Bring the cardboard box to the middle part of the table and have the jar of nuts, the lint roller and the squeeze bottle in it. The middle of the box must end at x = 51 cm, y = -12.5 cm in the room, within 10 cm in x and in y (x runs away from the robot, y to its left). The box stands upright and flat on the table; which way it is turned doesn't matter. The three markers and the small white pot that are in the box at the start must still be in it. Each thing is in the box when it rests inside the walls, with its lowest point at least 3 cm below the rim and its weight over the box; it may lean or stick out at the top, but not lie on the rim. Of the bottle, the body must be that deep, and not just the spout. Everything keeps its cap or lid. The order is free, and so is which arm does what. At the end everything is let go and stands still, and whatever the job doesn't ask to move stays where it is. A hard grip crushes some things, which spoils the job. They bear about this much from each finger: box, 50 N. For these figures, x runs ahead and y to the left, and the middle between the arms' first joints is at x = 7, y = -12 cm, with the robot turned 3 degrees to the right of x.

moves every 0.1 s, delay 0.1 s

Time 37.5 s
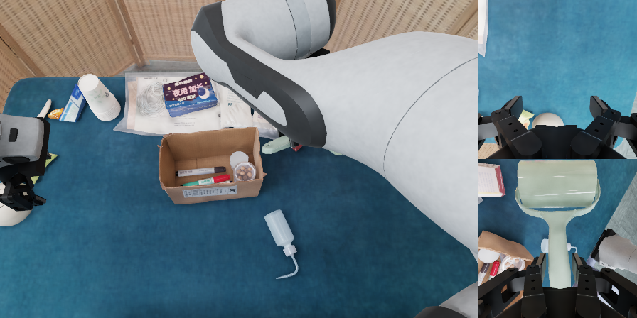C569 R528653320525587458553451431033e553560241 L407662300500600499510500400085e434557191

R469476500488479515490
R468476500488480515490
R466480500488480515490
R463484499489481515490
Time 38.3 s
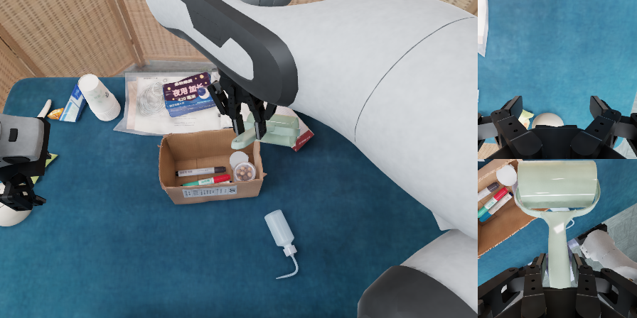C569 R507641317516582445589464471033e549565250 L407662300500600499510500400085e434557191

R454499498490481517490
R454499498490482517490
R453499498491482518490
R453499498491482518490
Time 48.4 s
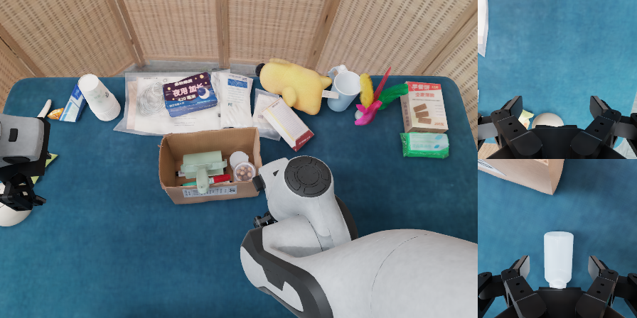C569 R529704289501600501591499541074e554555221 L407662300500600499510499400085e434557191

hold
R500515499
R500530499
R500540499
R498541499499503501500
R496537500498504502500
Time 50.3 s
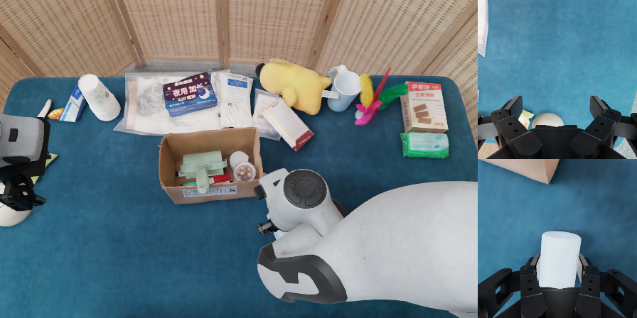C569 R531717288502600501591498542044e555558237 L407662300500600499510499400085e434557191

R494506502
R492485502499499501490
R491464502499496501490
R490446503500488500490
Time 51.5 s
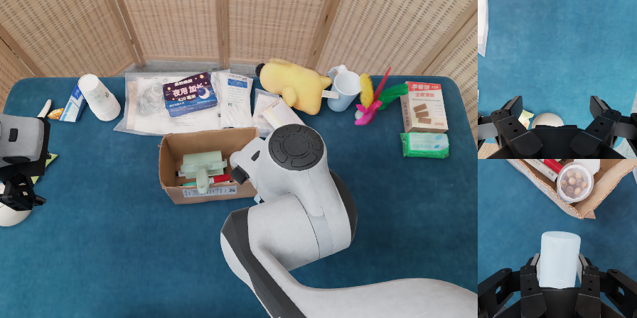C569 R522681295502600504566496575044e556555200 L407662300500600499510499400085e434557191

R496470498500488500490
R500487495499493500490
R502496494498496500490
R502498494498497500490
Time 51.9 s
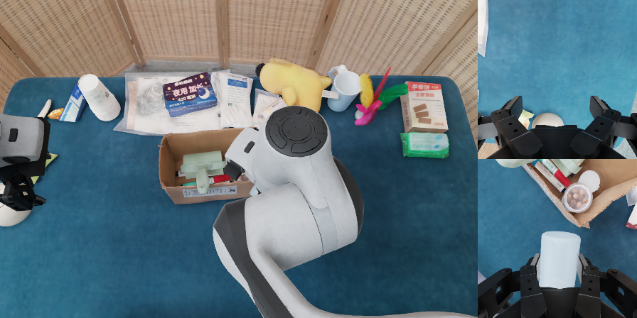C569 R520672296502600505557495582044e558555194 L407662300500600499510499400085e434557191

R501498495
R500498496
R500498497
R500497498
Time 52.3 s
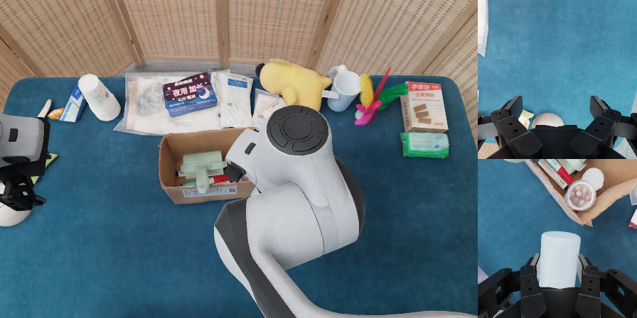C569 R521672295502600504555496583044e559555194 L407662300500600499510500400085e434557191

R500498499
hold
hold
hold
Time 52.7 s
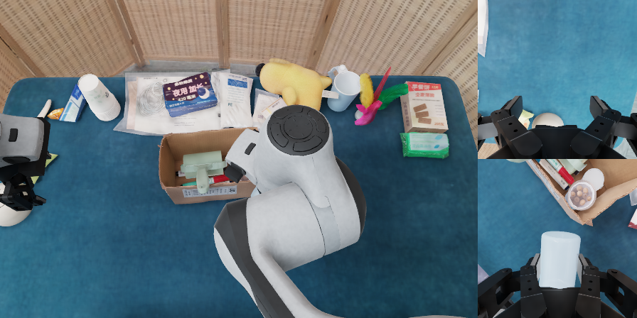C569 R521671295502600504555496584044e559556193 L407662300500600499510500400085e434557191

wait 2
R488499509500494500490
R477498519500488499490
R472497524501486499490
R465498531500483499490
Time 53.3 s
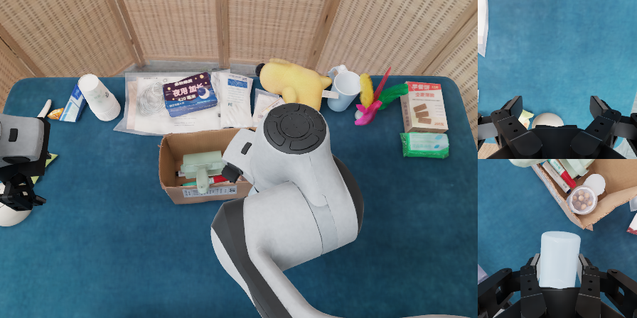C569 R518670296501600505550495587044e559555194 L407662300500600499510500400085e434557191

R461500535500482498490
R464502534500483498490
R461503536500482498490
R460503538500481498490
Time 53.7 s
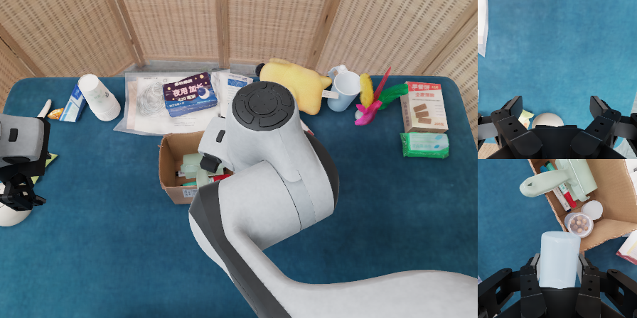C569 R509668303501600506535494594044e557554203 L407662300500600499510500400085e434557191

R463503535500482498490
R460503536500482498490
R458503537500481498490
R461503533500483498490
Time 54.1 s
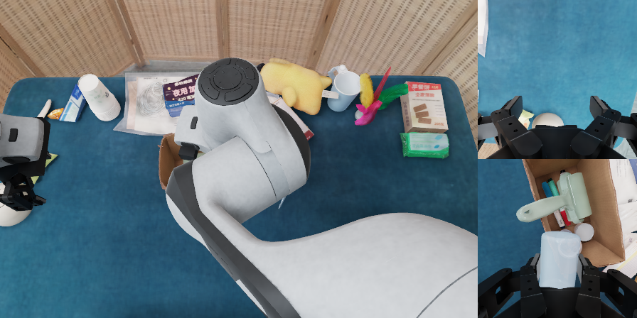C569 R500667311501600507517493598044e554554214 L407662300500600499510500400085e434557191

R457504530499483498490
R454505527499483497490
R454506524499484497490
R450509521499485498490
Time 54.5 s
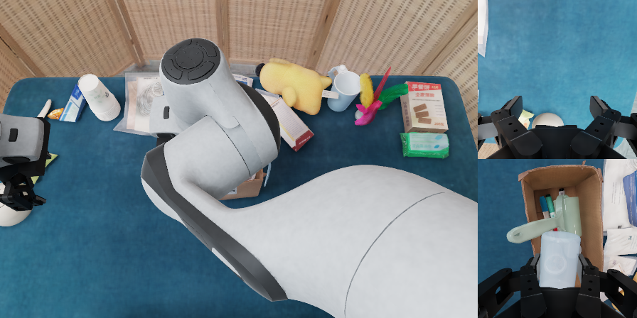C569 R489666318502600508500492600044e551555224 L407662300500600499510500400085e434557191

R448513519499485498490
R451514517499487498490
R461528514499490499490
R471538513499492499490
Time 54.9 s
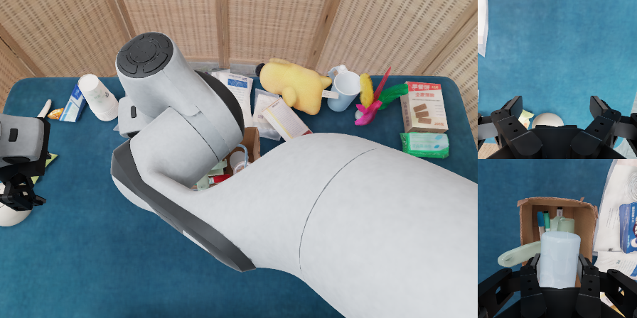C569 R476667321502600509486492599044e547558233 L407662300500600499510500400085e434557191

R480541511499495499490
R486541511500497501490
R489536511
R492531510
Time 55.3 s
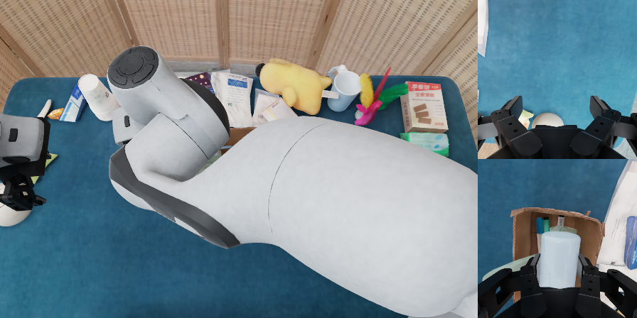C569 R472677322504600507480494598044e544561240 L407662300500600499510500400085e434557191

R494526509
R496522509
R496519507
R496518506502502501490
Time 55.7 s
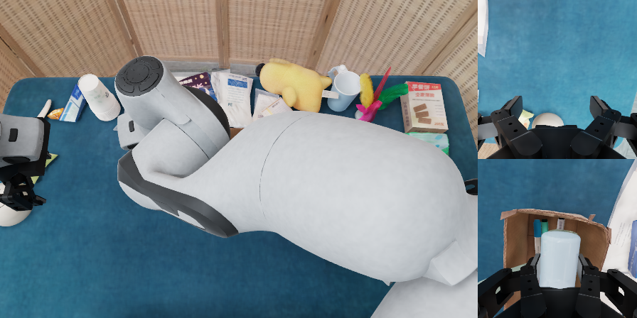C569 R472683323503600506479495598043e543563244 L407662300500600499510500400085e434557191

R496517506502502501490
R496517505502502501490
R496517505502502501490
R496515505502503502490
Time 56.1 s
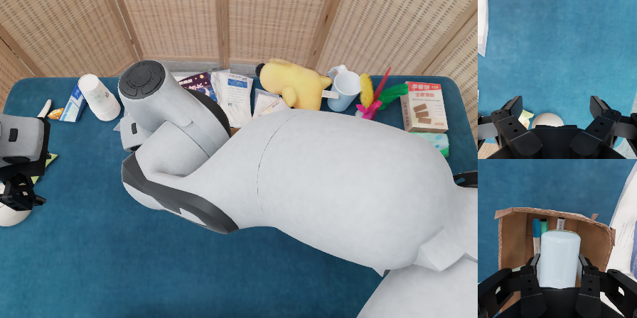C569 R472686323504600506478495597043e542564246 L407662300500600499510500400085e434557191

R495512505502503502490
R495510504503503502490
R495508504503502502490
R495507504502502501490
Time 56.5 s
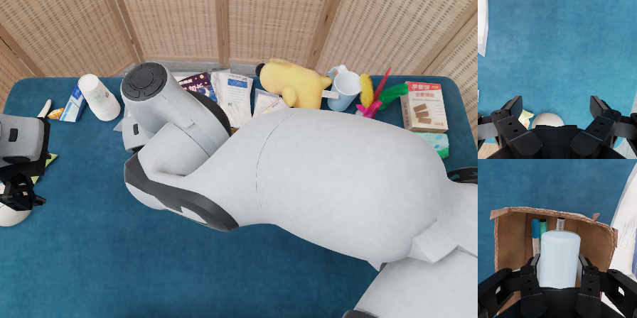C569 R472688323503600506479495598043e542565247 L407662300500600499510500400085e434557191

R495507503502502501490
R496507503
R496506502
R497503500
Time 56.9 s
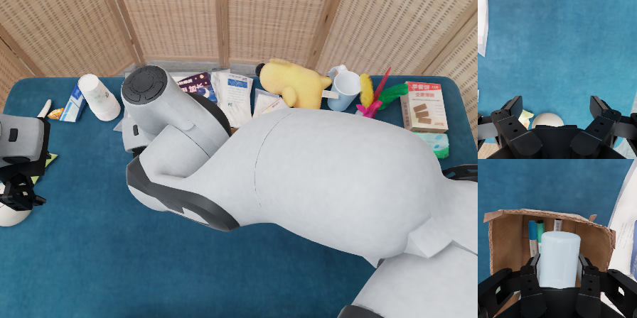C569 R472689324503600508480493598043e542565248 L407662300500600499510500400085e434557191

R498501500
hold
R499498500
R499498500
R500498500
R500498500
R500498500
R500498501
R500498501
hold
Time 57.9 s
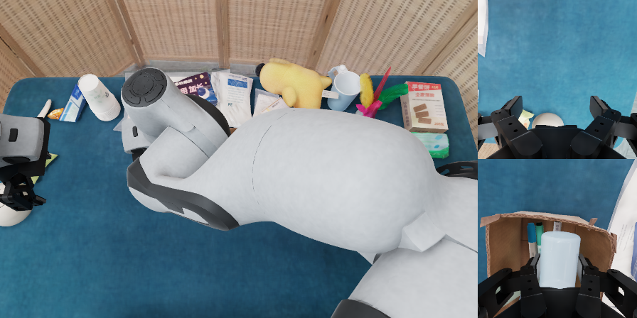C569 R471690324502600508480493598043e541566248 L407662300500600499510500400085e434557191

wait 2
R502500499
R502500499
R502500499
R502500499
R502500499500500500514
R502500499500500500510
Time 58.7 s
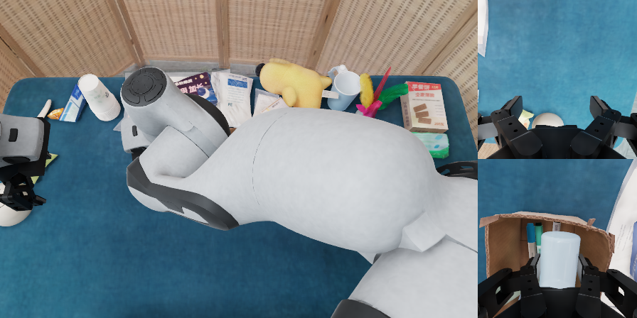C569 R471690324502600508480493598043e541566248 L407662300500600499510500400085e434557191

R502500499500500500510
R502500499
hold
hold
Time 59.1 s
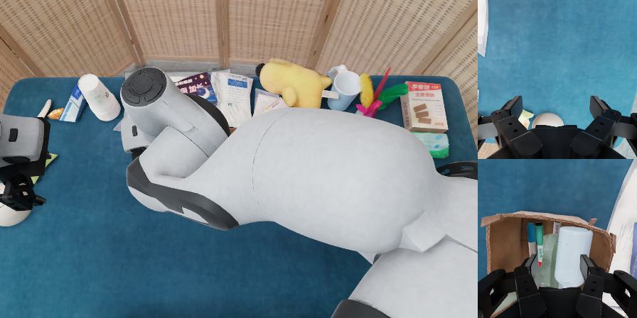C569 R471690324502600508480493598054e541566248 L407662300500600499510500400085e434557191

hold
hold
hold
hold
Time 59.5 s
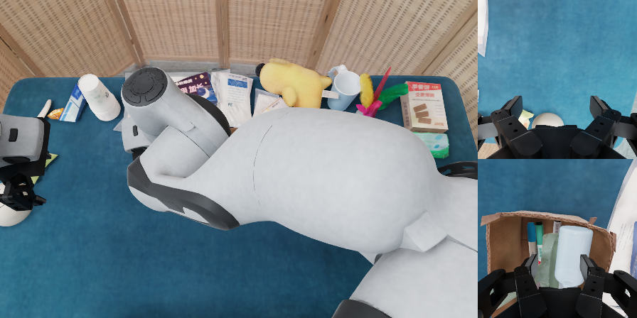C569 R471690324502600508481493598054e541566248 L407662300500600499510500400085e434557191

hold
R498487500
R497475501
R498461501
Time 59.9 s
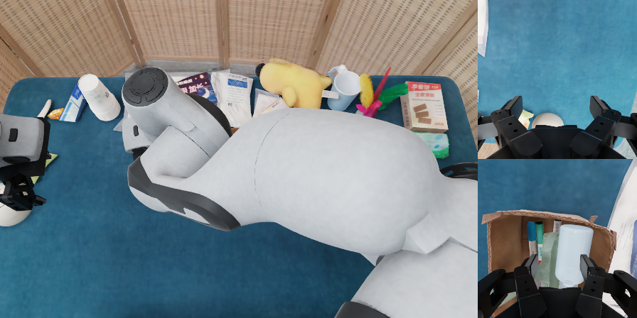C569 R471689324502600508481492598054e542565247 L407662300500600499510500400085e434557191

R499450500
R500439500
R502431500
R503426499498499501531
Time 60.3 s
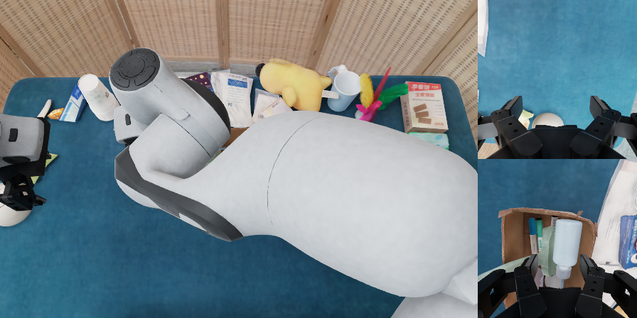C569 R472675325503599510482491598054e544561241 L407662300500600499510500400085e434557191

R504423499497499501531
R502445498497498501527
R499468499497498502518
R496489499497498502509
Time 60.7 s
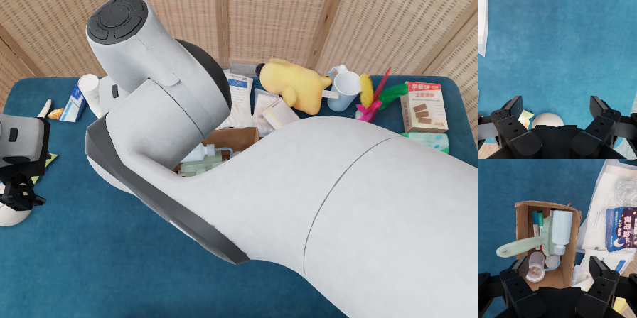C569 R474655325504599511482490598080e547558232 L407662300500600499510500400085e434557191

R495501499496498502500
R494504499496498502500
R494504499496498502500
R494503500497498501500
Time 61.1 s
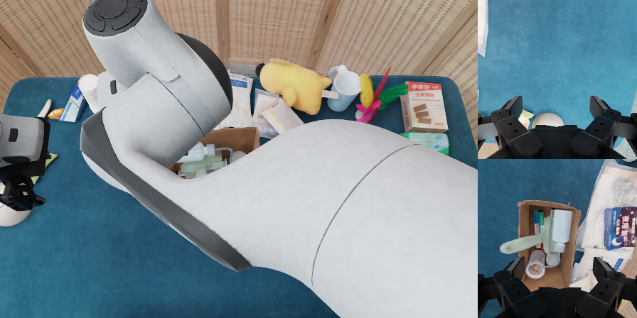C569 R474653324504599510482491598085e548557230 L407662300500600499510500400085e434557191

R495501502
R496499502
R497498502
R498498501
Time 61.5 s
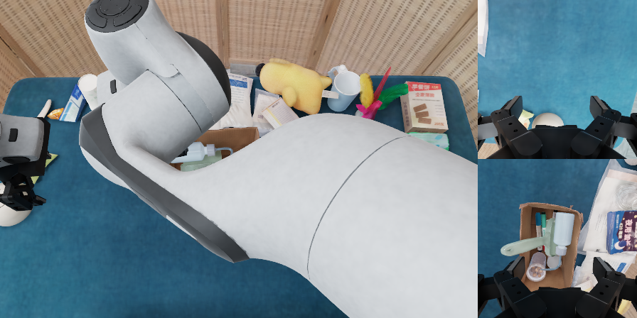C569 R473654324503600508480493598085e547558232 L407662300500600499510500400085e434557191

hold
hold
hold
hold
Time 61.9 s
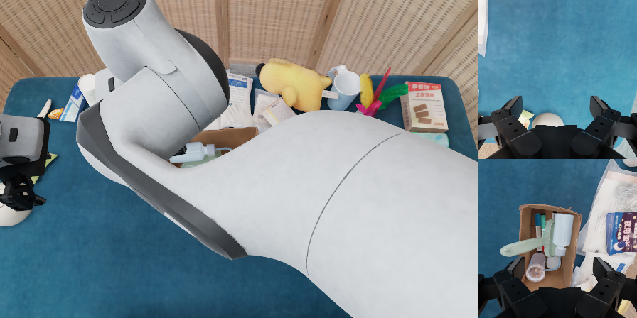C569 R473653325503600508480493598085e547558232 L407662300500600499510500400085e434557191

hold
hold
hold
hold
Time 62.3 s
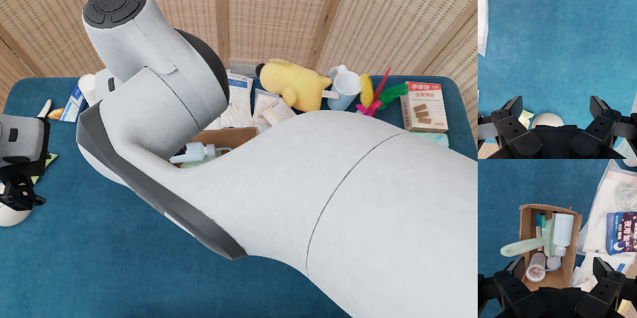C569 R473653325503600508480493598085e547558232 L407662300500600499510500400085e434557191

hold
hold
hold
hold
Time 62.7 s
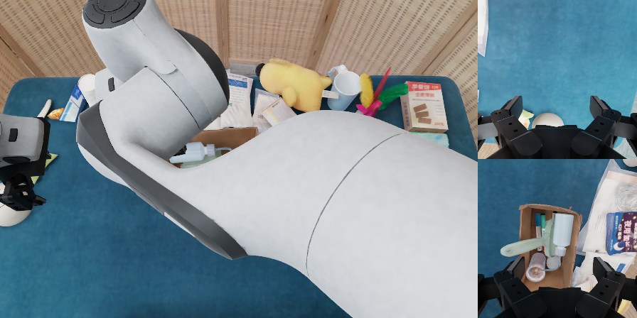C569 R473653325503600508480493598085e547558232 L407662300500600499510500400085e434557191

hold
hold
hold
hold
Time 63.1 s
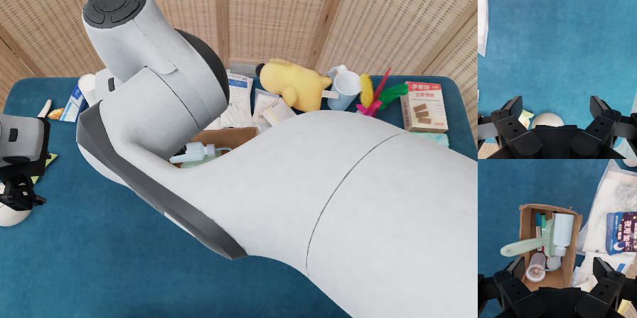C569 R473653325503600508480493598085e547558232 L407662300500600499510500400085e434557191

done
